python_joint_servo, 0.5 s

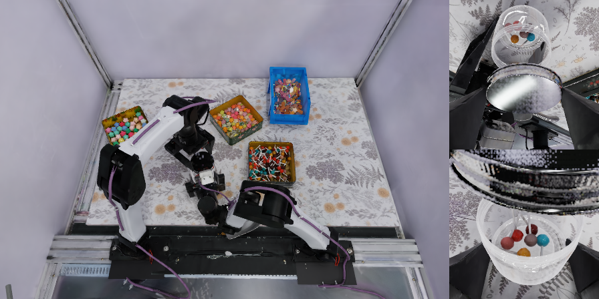R joints 74 134 55 71 58 7, 266 107 17, 96 27 -7, 27 -96 1, 84. L joints -29 107 95 -78 0 -77, 282 112 130, -1 0 -100, 75 -66 -1, 86. Camera -157 3 960, 50 2 -87, 1 -100 -2
right.servo_j([1.284, 2.347, 0.962, 1.240, 1.015, 0.115])
right.gripper.move(0.084)
left.servo_j([-0.514, 1.871, 1.650, -1.363, 0.003, -1.347])
left.gripper.move(0.086)

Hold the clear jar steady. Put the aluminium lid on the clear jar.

right.gripper.move(0.070)
left.servo_j([-0.491, 1.872, 1.491, -1.215, 0.019, -1.325])
left.gripper.move(0.074)
